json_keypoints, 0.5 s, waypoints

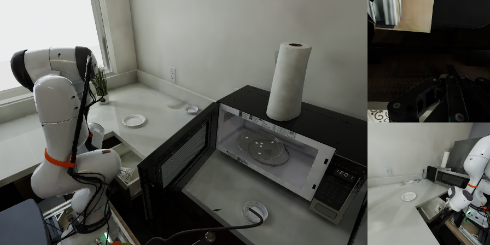R 140 327 -78, 28 2 -96, -9 100 0, 0. Camera -76 -587 751, 56 64 -53, 75 -66 0
{"arm": {"points": [105.6, 324.5, 36.8, 140.6, 317.4, -78.2, 138.9, 337.3, -78.3]}}

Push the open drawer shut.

{"arm": {"points": [174.7, 332.2, 23.3, 235.0, 325.0, -80.7, 233.8, 345.3, -80.8]}}
